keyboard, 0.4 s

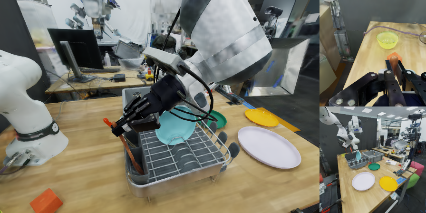R -93 203 219, -80 43 -41, -43 5 90, 12. Camera 496, 1 54 84, 100 -2 0

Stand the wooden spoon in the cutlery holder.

> f7 x12
